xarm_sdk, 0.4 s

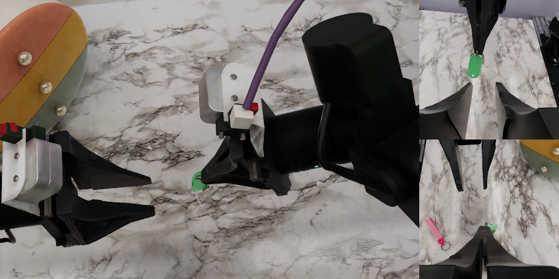R 311 -8 254, 3 92 -39, 100 -4 -1, 2. L 295 70 253, 6 -100 -5, -100 -6 6, 31. Camera 142 0 754, 38 -2 -92, -10 -99 -2
right.set_servo_cartesian([311.2, -8.1, 253.6, -178.3, -67.1, 86.1])
right.set_gripper_position(18)
left.set_servo_cartesian([295.5, 70.1, 252.8, 128.8, -85.3, -35.3])
left.set_gripper_position(297)

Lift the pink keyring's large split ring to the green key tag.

right.set_servo_cartesian([316.6, -81.8, 258.1, -177.7, -67.3, 78.7])
right.set_gripper_position(0)
left.set_servo_cartesian([277.1, 51.3, 211.5, 143.4, -66.3, -36.8])
left.set_gripper_position(254)
